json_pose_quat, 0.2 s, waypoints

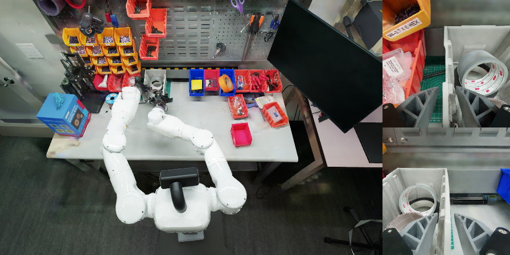R 732 85 139, 95 -12 -28, -12 -99 1, 21. L 801 214 143, 79 -12 -60, -15 -99 0, 22. Camera -153 -39 1189, 50 -3 -87, -10 -100 -2
{"right": {"position": [0.732, 0.085, 0.139], "rotation": [0.039, 0.799, -0.046, 0.598], "gripper": 0.021}, "left": {"position": [0.801, 0.214, 0.143], "rotation": [0.034, 0.892, -0.069, 0.445], "gripper": 0.022}}

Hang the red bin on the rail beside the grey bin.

{"right": {"position": [0.700, 0.089, 0.151], "rotation": [0.035, 0.799, -0.045, 0.599], "gripper": 0.022}, "left": {"position": [0.778, 0.220, 0.165], "rotation": [0.037, 0.891, -0.068, 0.447]}}
